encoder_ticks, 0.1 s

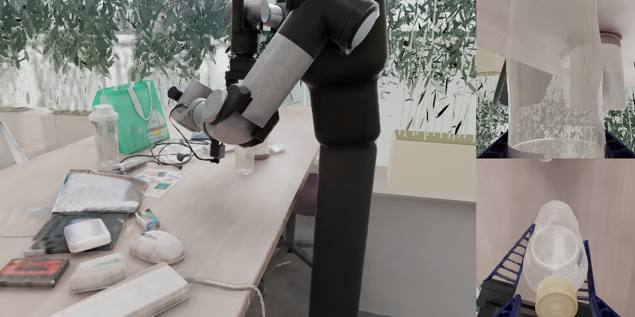R joints -75 -69 56 -131 -91 88 81, 268 -146 221, 0 1 -100, -100 0 0, 53. L joints -42 18 -39 -81 89 68 -18, 265 -153 125, -29 -80 -53, 94 -34 -1, 62. Camera -87 1016 450, 29 -90 -31, -95 -31 0
1189,1263,2686,556,1012,3051,2967,53,1573,2252,1601,1122,3063,2825,1844,62

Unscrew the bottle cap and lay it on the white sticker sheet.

1189,1262,2686,556,1011,3051,2967,12,1573,2252,1601,1122,3063,2825,1844,21
